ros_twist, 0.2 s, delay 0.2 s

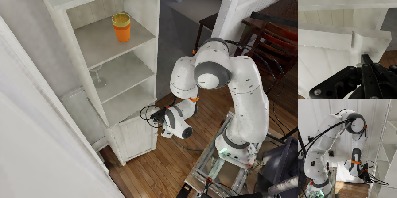R 457 67 315, 75 -25 -61, -31 -95 0, 0. Camera 99 598 1385, 37 -46 -81, -78 -63 0

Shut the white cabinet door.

twist: {linear: {x: 0.053, y: -0.026, z: -0.004}, angular: {x: 0.00, y: -0.04, z: 0.02}}
gripper: {position: 0.000}
